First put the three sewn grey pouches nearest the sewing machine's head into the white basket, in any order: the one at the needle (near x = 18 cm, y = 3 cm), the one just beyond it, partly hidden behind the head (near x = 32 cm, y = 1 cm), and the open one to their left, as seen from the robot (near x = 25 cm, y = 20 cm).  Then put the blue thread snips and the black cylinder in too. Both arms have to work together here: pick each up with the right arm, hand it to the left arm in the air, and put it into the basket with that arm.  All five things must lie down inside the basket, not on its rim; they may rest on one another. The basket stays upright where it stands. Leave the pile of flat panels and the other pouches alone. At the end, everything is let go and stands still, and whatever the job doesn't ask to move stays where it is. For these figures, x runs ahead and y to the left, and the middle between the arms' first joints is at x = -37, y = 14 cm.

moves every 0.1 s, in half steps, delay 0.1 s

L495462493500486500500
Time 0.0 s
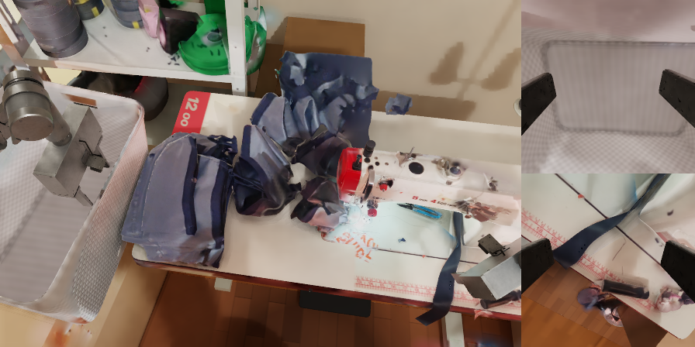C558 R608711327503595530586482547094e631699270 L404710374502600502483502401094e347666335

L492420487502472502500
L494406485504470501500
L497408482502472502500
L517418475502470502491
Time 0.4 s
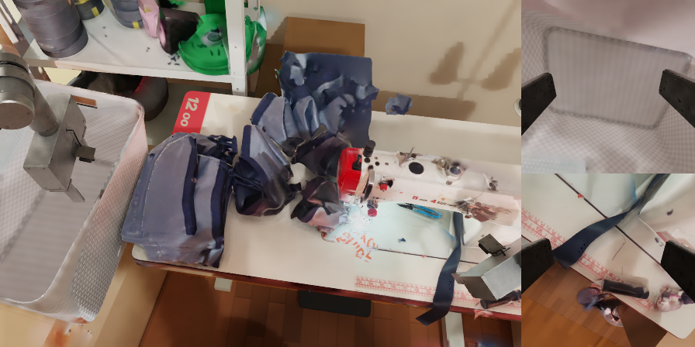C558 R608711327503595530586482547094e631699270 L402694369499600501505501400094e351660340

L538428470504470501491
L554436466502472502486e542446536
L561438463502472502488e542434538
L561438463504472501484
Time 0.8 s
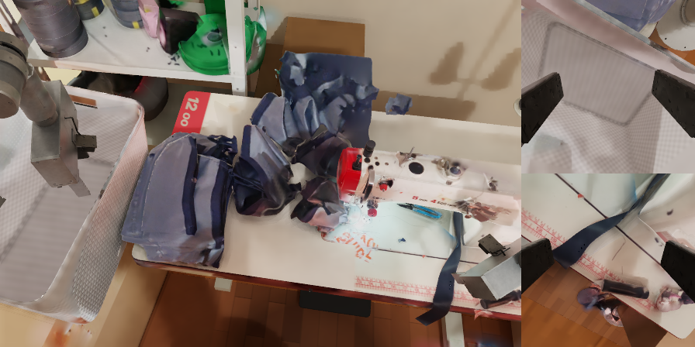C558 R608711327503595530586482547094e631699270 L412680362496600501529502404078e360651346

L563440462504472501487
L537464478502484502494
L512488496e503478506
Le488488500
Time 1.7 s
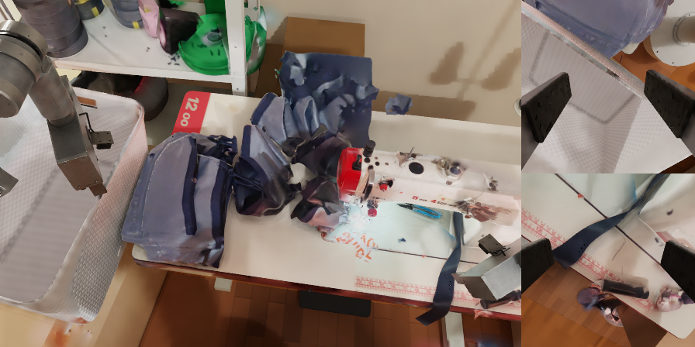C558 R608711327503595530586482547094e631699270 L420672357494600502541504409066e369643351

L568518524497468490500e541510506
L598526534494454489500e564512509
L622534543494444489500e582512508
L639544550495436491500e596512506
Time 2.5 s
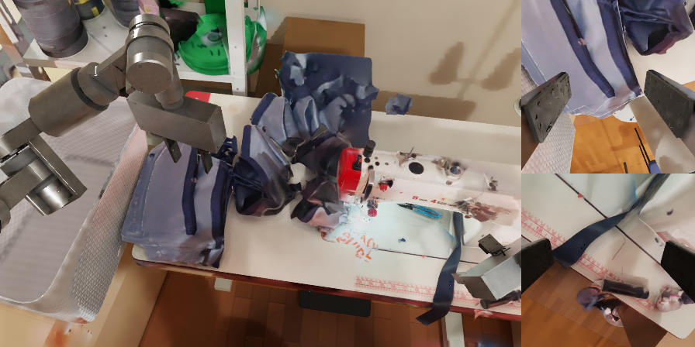C558 R608711327503595530586482547094e631699270 L470690376506600498596493474066e402647352

L618564545507436503500e608502478
L603558537509442503500e601498475
L585548530510450502500e587496473
L564540525510462502500e571494475
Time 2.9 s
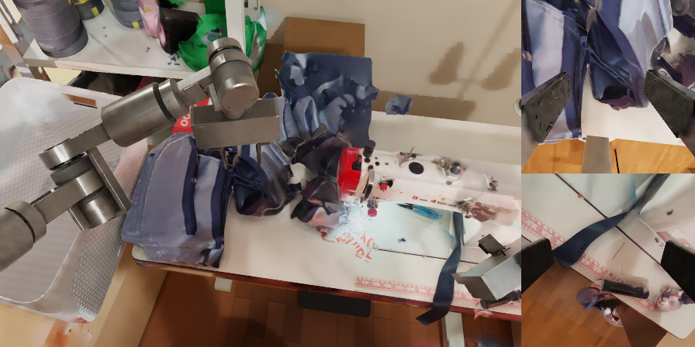C558 R608711327503595530586482547094e631699270 L491703384503600506598496518066e421647347

L547528517509472503500e554494480
L528514510506484501500e532496487
L513504504e512498496
hold
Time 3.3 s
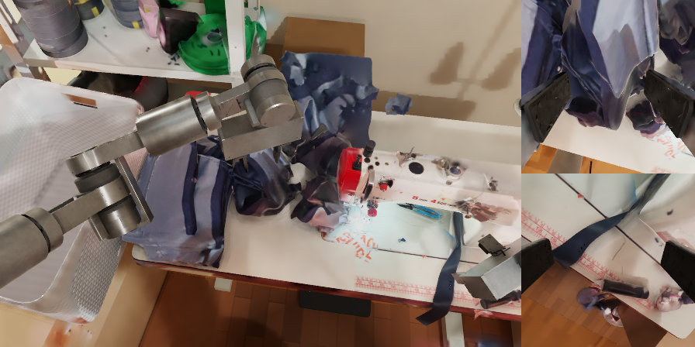C558 R608711327503595530586482547094e631699270 L498707386501599510595496531066e430647344

hold
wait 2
L500512502
L499524504
L501528504
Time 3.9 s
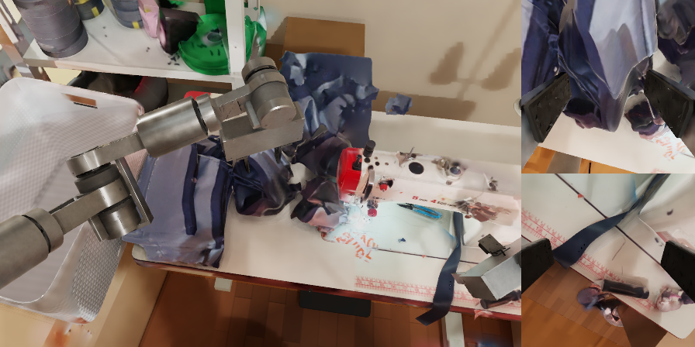C558 R608711327503595530586482547094e631699270 L498709387502599511595495531066e430648344

L500520502e510524488
L500520502e510528486
L502528500
L500526502
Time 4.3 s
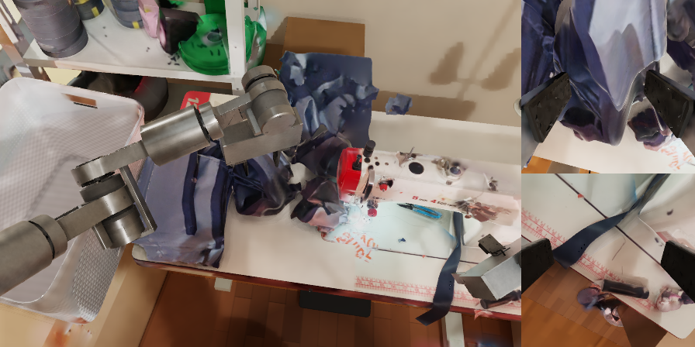C558 R608711327503595530586482547094e631699270 L498714388501599511595496531066e431652342

L500524502502498500500
L501522504
L500514502500500500460
L502504500500500500460
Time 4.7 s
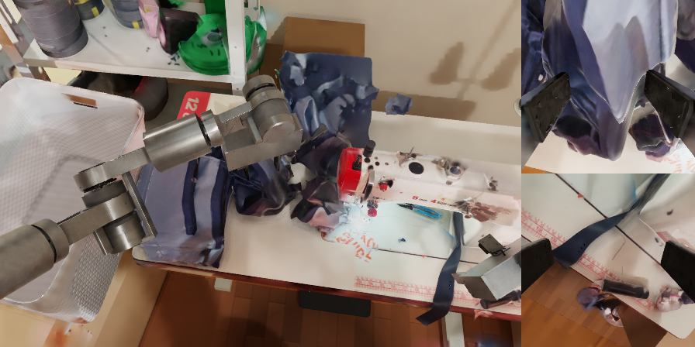C558 R608711327503595530586482547094e631699270 L498718388501599512595495532048e431654341

L500500500500500500460
L500500500500500500470
L500500500500500500484
L500500500500500500493
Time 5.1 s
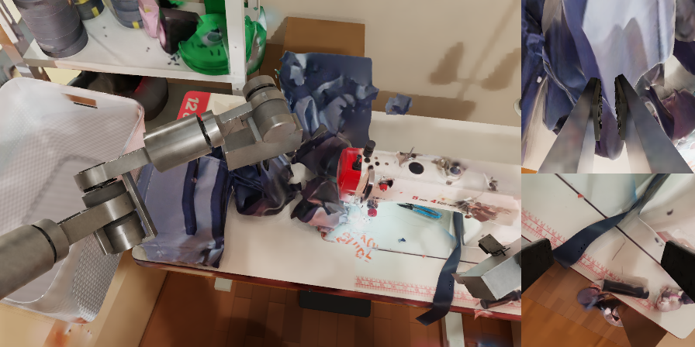C558 R608711327503595530586482547094e631699270 L498718388502599512595495532007e431654342

L500500500500500500495
L500500500500500500495
hold
L490458487500516502496
L480416473502530502496
L476402471502534500496e472486516
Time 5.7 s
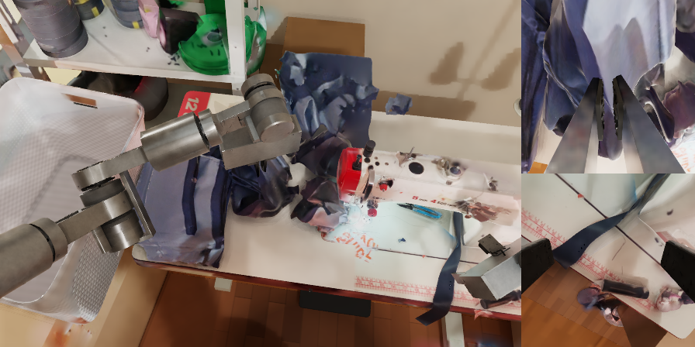C558 R608711327503595530586482547094e631699270 L496710385502599512598496521006e429653343

L474404472502534500496e478482515
L472406474502534500496
L466408477502534500496
L444420490500534500496
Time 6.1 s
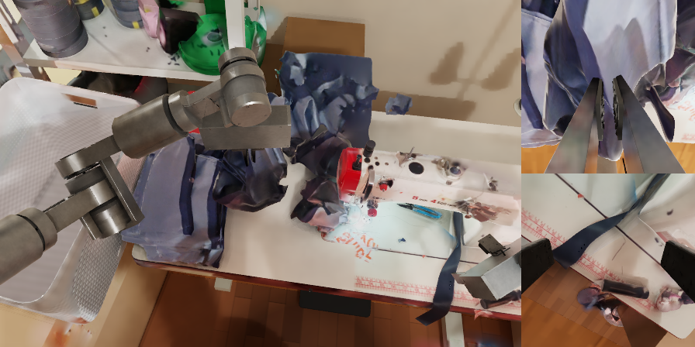C558 R608711327503595530586482547094e631699270 L490691379505599512600496495006e421649347

L427432501500534500496
L416438508500532498496
L415440511500534498496
L411440511500534498496e435488514
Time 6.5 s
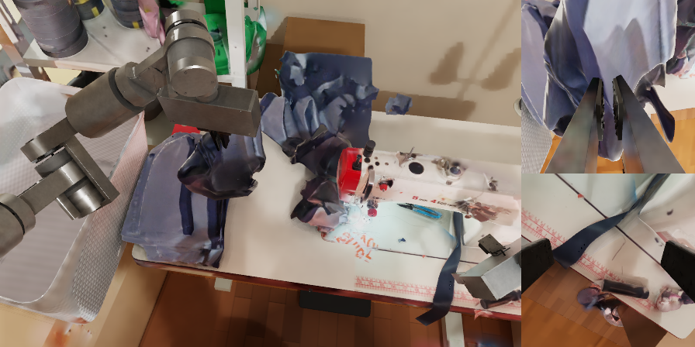C558 R608711327503595530586482547094e631699270 L474677380509599509595495469006e409644352

L410440509499534496496e443490511
L412442509499532496496
L413440511500532498496
L413438511500534498496
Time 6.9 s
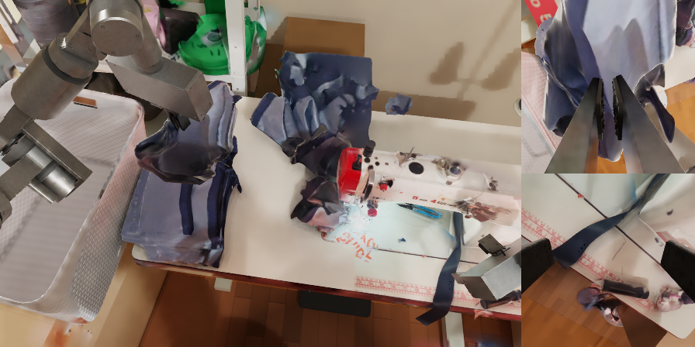C558 R608711327503595530586482547094e631699270 L456665382513599506584492446006e396639354

L413438511502534498496e448470504
L450464505502518498496e478488501
L488492500
hold
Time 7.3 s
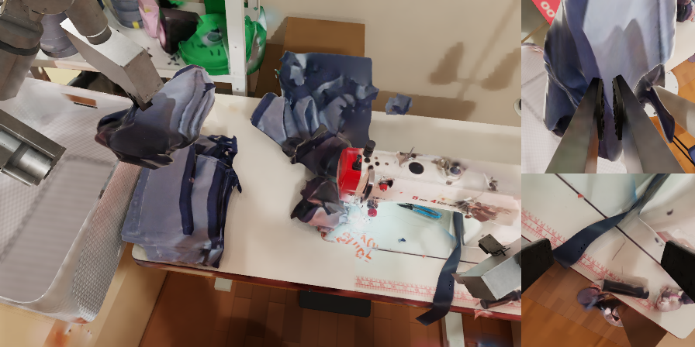C558 R608711327503595530586482547094e631699270 L444656383515599505575491434006e388635355

hold
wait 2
L490502503500502500496e490496499
L465506511500508502496e458492500
L432512518502516502496e419488496
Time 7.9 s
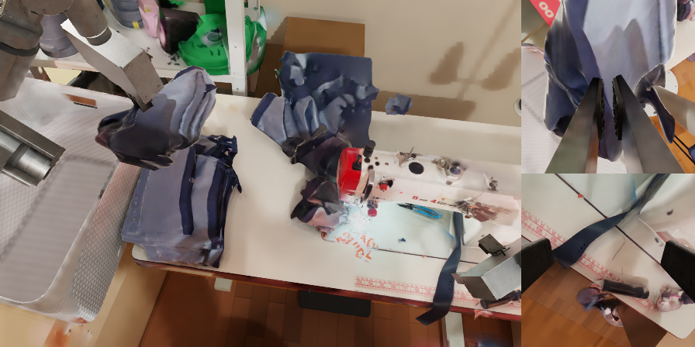C558 R608711327503595530586482547094e631699270 L442657384515599504572491432005e382634354

L400516521504522501496e381484487
L377518518504526501496e357478475
L362520510502528502496e344470460
L357518501502528500496e340464447
